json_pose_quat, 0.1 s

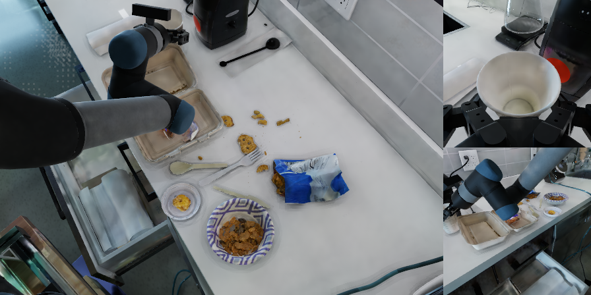R 741 307 86, 73 38 -57, 46 -89 0, 80. Camera 265 -299 815, 35 30 -89, 65 -76 0
{"arm": {"position": [0.741, 0.307, 0.086], "rotation": [0.110, -0.862, -0.209, -0.449], "gripper": 0.080}}

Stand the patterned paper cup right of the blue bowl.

{"arm": {"position": [0.741, 0.308, 0.129], "rotation": [0.106, -0.863, -0.203, -0.450]}}
